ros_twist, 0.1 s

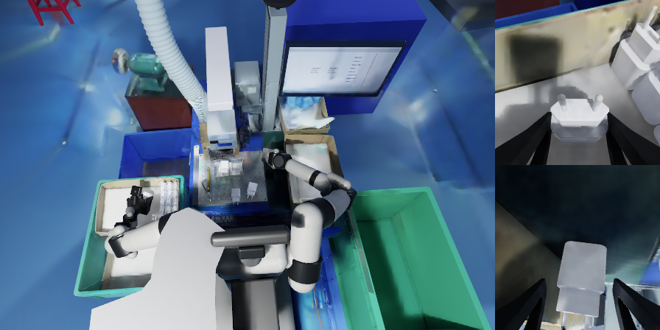R 545 -172 39, 54 -31 -78, 33 93 -14, 56. L 411 473 -60, 78 -28 -57, -34 -94 0, 45. Camera -178 18 1226, 50 -3 -87, -7 -100 0

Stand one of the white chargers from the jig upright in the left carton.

right_twist: {linear: {x: 0.021, y: -0.013, z: -0.039}, angular: {x: -0.04, y: -0.02, z: 0.05}}
right_gripper: {position: 0.051}
left_twist: {linear: {x: -0.004, y: 0.007, z: 0.049}, angular: {x: 0.01, y: -0.04, z: 0.01}}
left_gripper: {position: 0.057}
